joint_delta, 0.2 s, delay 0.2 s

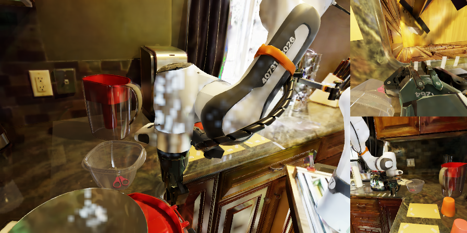R joints 15 10 10 -135 -5 145 -13, 459 218 18, -3 0 -100, -66 75 1, 32. Camera 326 593 416, 31 -87 -37, -94 -35 4

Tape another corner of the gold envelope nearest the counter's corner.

R501517499507488521503499
